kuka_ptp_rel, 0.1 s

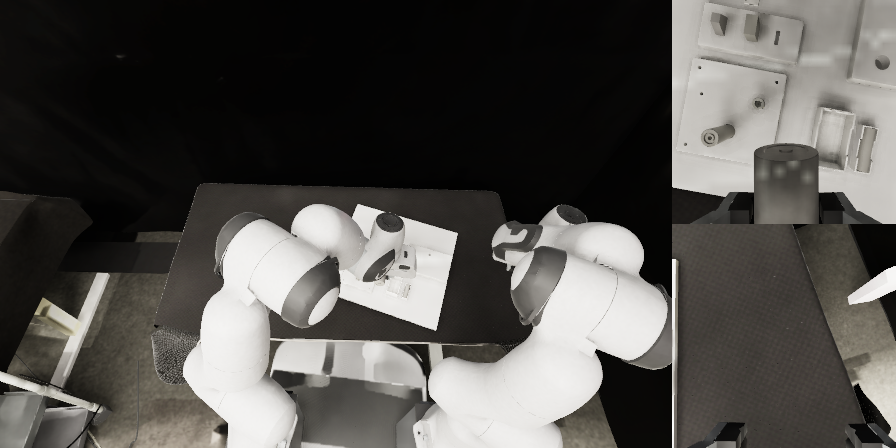R joints -33 5 5 -143 -1 147 34, 419 -468 158, 0 0 -100, -28 -96 0, 53. L joints -31 15 -6 -138 1 153 12, 396 -54 113, 0 -2 -100, -9 -100 2, 32. Camera -145 49 1152, 57 4 -82, 7 -100 1

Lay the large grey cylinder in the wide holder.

R: GRIP(53.3)
L: PTP_REL {A1 -0.52, A2 1.39, A3 -0.18, A4 1.32, A5 0.71, A6 0.14, A7 0.48}
L: GRIP(0.0)
